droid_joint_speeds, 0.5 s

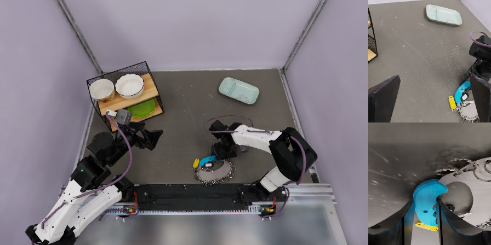R joints 41 89 46 -45 -2 117, 169 -106 14, -2 4 -100, -97 -25 1, 29. L joints -38 25 45 -27 -2 -18, 183 162 305, 81 -57 -14, -52 -80 30, 91. Camera -165 16 960, 49 3 -87, 0 -100 -3

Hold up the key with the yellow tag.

[-0.14, 0.04, 0.47, -0.46, 0.00, -0.37, 1.00, -0.10, 0.09, -0.37, 0.53, 0.16, 0.37, 0.74]
